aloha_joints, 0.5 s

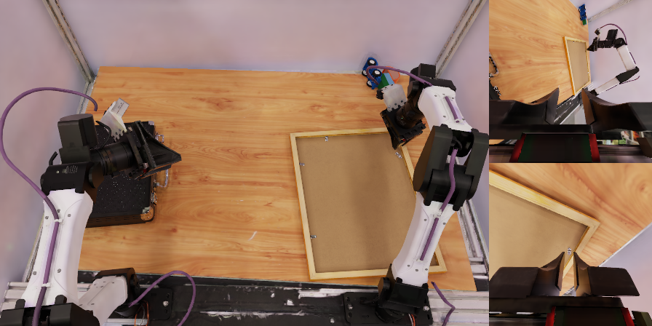R joints -11 125 104 -56 -6 -37, 442 -397 53, 24 6 -97, 44 -90 6, 20. L joints 7 58 55 -38 49 -27, 256 197 253, 59 -68 -43, -13 -61 78, 51. Camera -171 12 950, 51 3 -86, 2 -100 -2
[0.121, 1.013, 0.966, -0.662, 0.848, -0.477, 0.55, -0.191, 2.188, 1.818, -0.977, -0.107, -0.648, 0.21]

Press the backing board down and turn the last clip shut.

[0.121, 1.013, 0.966, -0.662, 0.848, -0.477, 0.55, -0.209, 2.192, 1.811, -0.978, -0.132, -0.651, 0.22]
